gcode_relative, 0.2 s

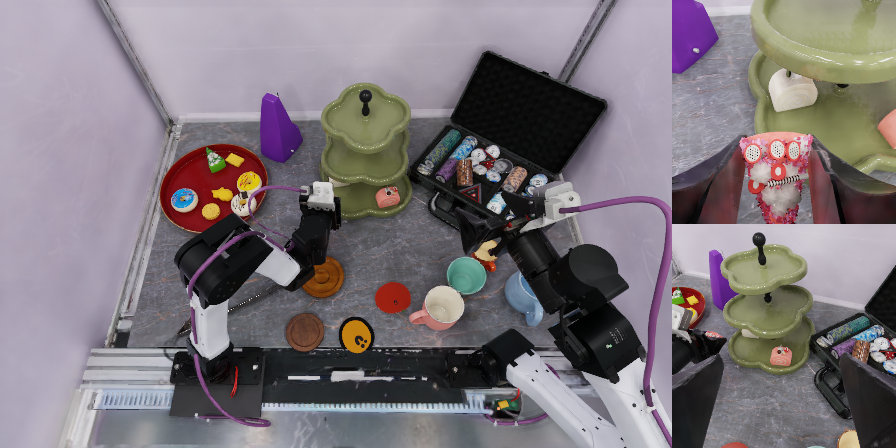R 200 -214 378, 93 37 4, 37 -93 -4, 87. L 392 70 103, 99 -10 -7, -10 -99 1, 41. Camera -163 5 954, 49 4 -87, 2 -100 -3

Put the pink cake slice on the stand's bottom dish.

T2 G91 G1 X0.9 Y-15.6 Z-3.5 A0.0 B-0.7 C-0.9 S29.1
